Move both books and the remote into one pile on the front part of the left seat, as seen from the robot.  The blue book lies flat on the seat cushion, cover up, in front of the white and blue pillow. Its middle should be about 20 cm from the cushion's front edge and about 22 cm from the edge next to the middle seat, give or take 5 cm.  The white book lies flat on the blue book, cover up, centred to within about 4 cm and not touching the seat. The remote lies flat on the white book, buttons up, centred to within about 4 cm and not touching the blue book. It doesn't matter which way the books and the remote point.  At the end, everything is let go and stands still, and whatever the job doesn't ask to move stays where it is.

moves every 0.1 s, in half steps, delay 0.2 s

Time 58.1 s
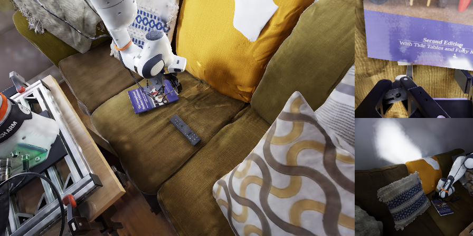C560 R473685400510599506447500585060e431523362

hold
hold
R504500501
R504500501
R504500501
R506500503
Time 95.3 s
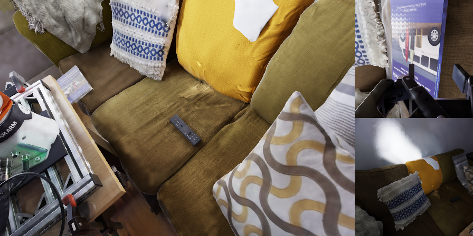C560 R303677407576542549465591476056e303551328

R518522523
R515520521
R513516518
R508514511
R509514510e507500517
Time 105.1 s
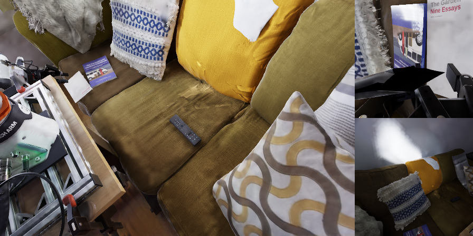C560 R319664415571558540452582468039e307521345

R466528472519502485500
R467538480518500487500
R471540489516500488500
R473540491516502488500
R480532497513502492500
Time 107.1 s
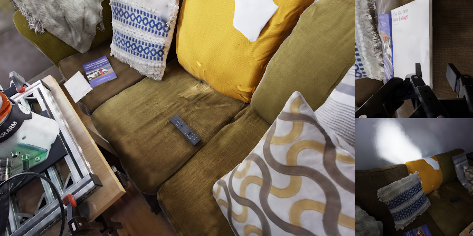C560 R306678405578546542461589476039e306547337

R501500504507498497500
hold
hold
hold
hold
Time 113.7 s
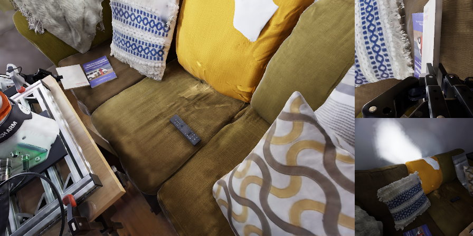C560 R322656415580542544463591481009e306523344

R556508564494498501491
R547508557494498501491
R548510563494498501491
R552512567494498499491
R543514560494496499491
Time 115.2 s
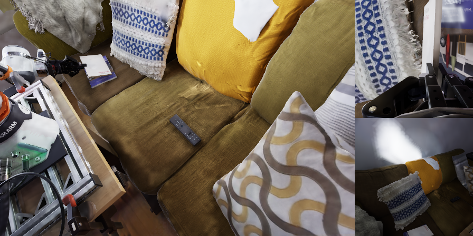C560 R346663436579547540457588480018e316527357

R478534498479494531513
R470518487482496523500
R452486474488496510500
R437460465492496501500
R427442462497494493500
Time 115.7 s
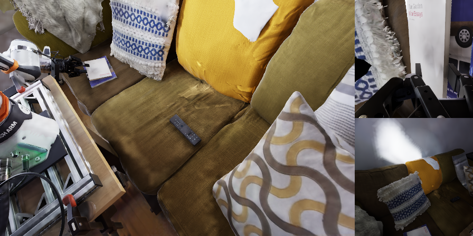C560 R342667437569563536443578474039e319522360

R430428458498496488500
R453444466498496488500
R476466474497498491500
R496486485495500495500
R510498491495502495500
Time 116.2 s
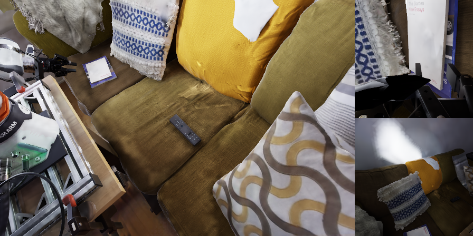C560 R331658432570560539446580473039e316516357

R509502495494502497500
R507502497
R502502498
hold
hold
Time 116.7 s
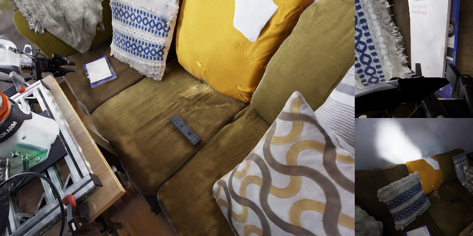C560 R332658431571560538447580473039e315515356

R496500501
R495500503
R495502503
R498502502
hold
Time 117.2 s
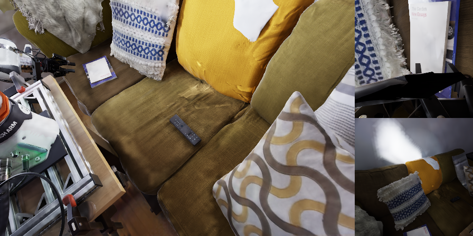C560 R332657431571560537447580472039e316515357

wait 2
R524492516494496513508
R546484530486494526508
R544482528486492526506
R562470532480490533505
R564464529477488539505
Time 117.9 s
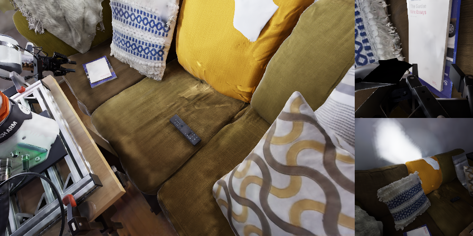C560 R335657435566566535442575468047e320512360

R546470514483490532500
R553466511480490535505
R554466507477488539505
R561468502474484544508
R567466497472484548505
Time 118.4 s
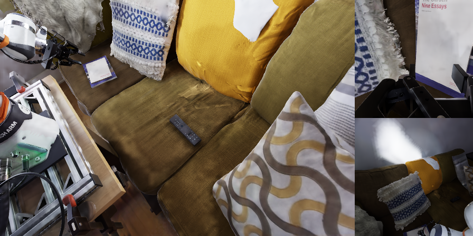C560 R346653443550581529430558458058e336501369

R574466480474488544506
R577468464478490537500
R573470453483492532500
R563476437485492528500
R556480428486492524500
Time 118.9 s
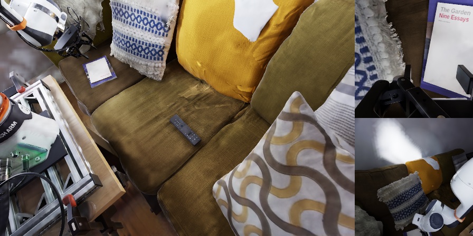C560 R366648444527595517422532446065e361492375

R555484422486492522500
R537486433491494519500
R539484434491496519505
R544484432491496519505
R553482428490494521500
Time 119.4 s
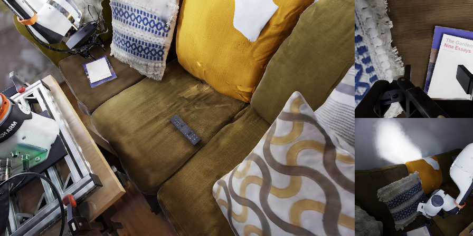C560 R378647435519598511422522442066e377487375

R540484440493496519500
R545484438493496519500
R545484436493496519500
R550484429491494519500
R538486439493496517500
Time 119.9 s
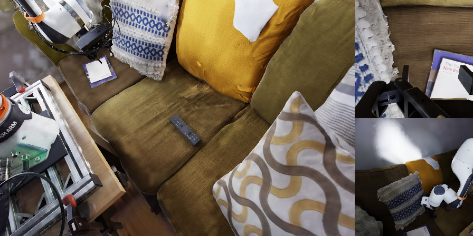C560 R389646427510599505422511438070e392484371

R541488436494498513500
R544488432494498509500
R549490425495498507500
R537488437497498508500
R539490436
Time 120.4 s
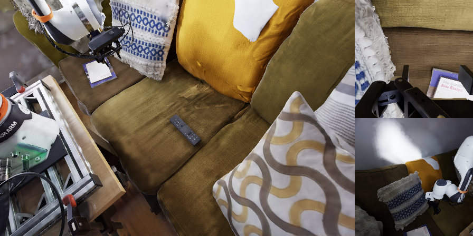C560 R401646417503600501423503437070e406483366

R541490434
R548492429
R536490441
R539492437504500503505
R541492434504500503505
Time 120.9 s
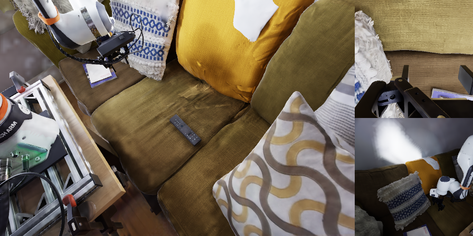C560 R412646407501600499422500437070e413482361

R551492427
R538492439
R541492438506498503500e511488482
R541492436506498503500e513490482
R548492431
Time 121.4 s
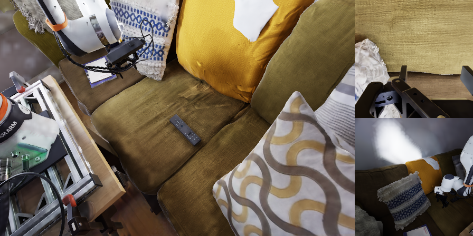C560 R424647396501600498422500437075e418481357

R533490445
R538490443506500503500
R540492440506500503500
R548494431506500503500
R534494443506498503500
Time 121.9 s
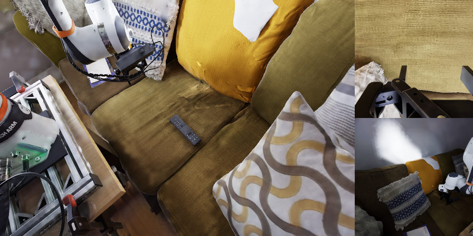C560 R434648386502600498422500437075e422481353

R536494443506498503500
R538496441505498505500
R545498436505500505500
R533498447505500505500
R533500447507500505500
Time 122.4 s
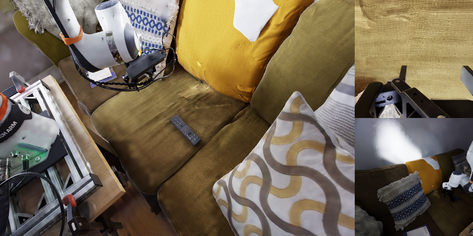C560 R445648375502600498422500437075e428481347

R535502449508498503500
R542504444506498503500
R531504459508498503500
R538506456508500503500
R542508454506500503500
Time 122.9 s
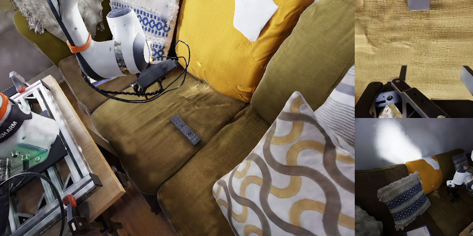C560 R456647364502600498422500438075e435481338

R549512447506498503500
R537512458
R540518454
R540524452
R549528447
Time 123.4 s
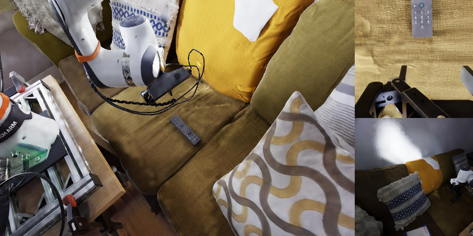C560 R466648354501600500422501438075e441482326

R535526459
R535536459
R531546462
R530552464
R518544477
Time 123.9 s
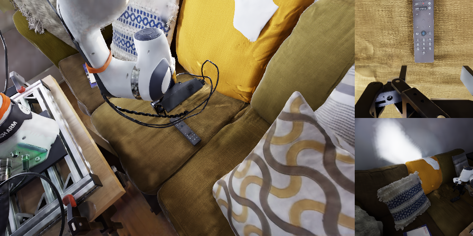C560 R476651344501600499422501438075e446486317

R513544482
R511540486
R508538487
R506536489
R504532490
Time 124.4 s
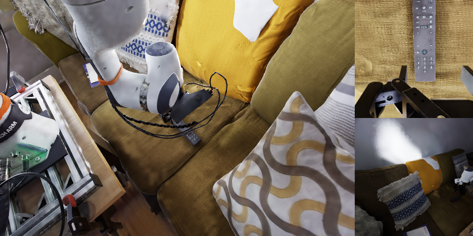C560 R481658338501600499422500437075e450492312

R501530492
R501528494
R499526494
R499526494
R497522495
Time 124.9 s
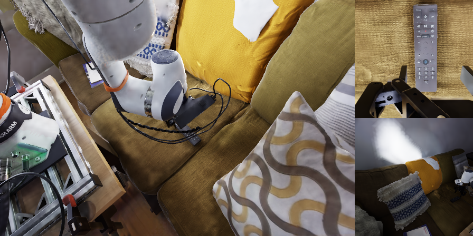C560 R483661336501600500422500437075e452495311

R494518499
R491514503
R489512504
R489510504
R489508504
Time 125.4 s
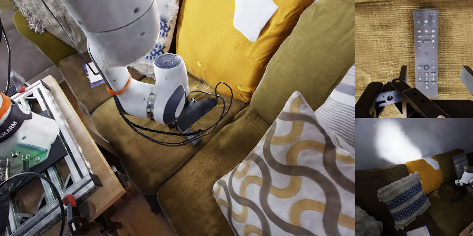C560 R484662335501600500422500437075e452497310

R493506503
R498504502
hold
hold
hold
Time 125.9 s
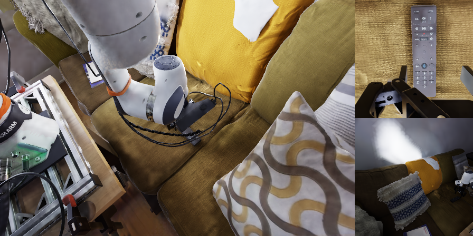C560 R482664335500600500422500437075e453498310

hold
hold
hold
hold
hold
R502528500500498500500
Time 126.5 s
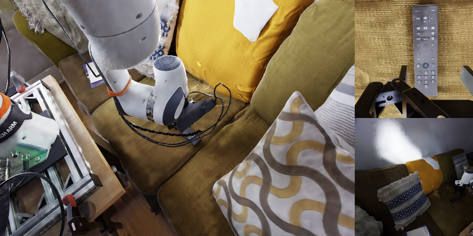C560 R483664336500600501422501437075e453500310

R506558501500494500500
R508578503500492500495
R508588503498492500495
R510586504498494498493
R509578506
R511554506498496498460
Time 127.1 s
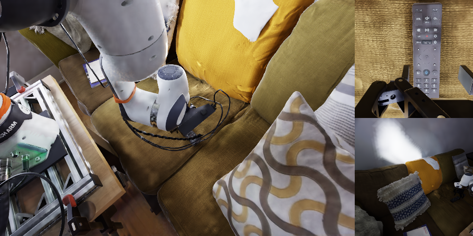C560 R482674335499600502423500436069e455507310

R511532506498498498460
R512514504498498498460
R510504504496498497460
R506500501496498497460
R504500501496498499460
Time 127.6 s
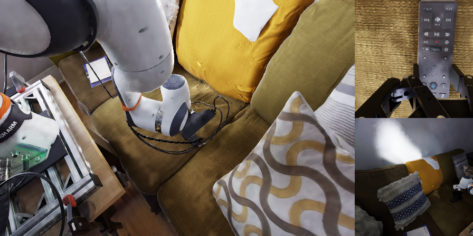C560 R483681336499600502424501435045e456515312

R504500501496500499460
hold
hold
hold
R499502496
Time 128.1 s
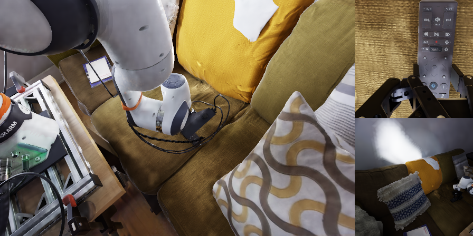C560 R484681336500600502425501434045e456515312

R496478497
R492454501
R488432502
R483412503
R482422501
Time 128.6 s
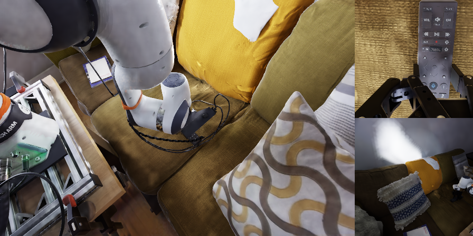C560 R484679337500600501425501434045e456513313

R480438499
R480458497
R480470499
R482478499
R484478499
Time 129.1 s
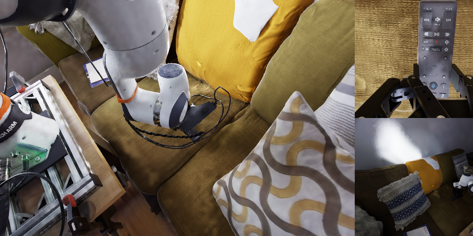C560 R484672337501600500425501434045e454506313

R488480500
R494484499
R498490500
R500496498
hold
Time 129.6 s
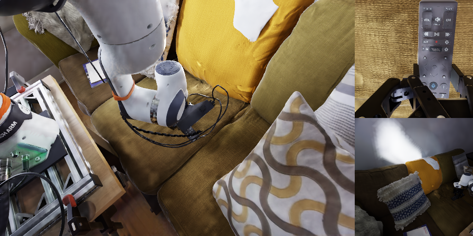C560 R482669337500600500425500434045e454504313

hold
R502504500
R502504502
R502504502
R502506502
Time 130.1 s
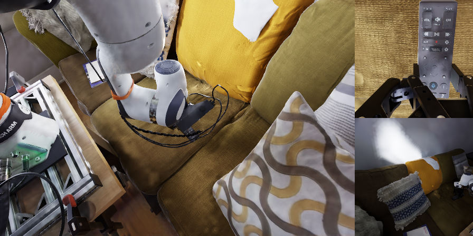C560 R482669337500600500424500435045e454503313

R502506502
R502506500
R502506500
R473482526
R445458552
R418436578
R406414590
R411414583
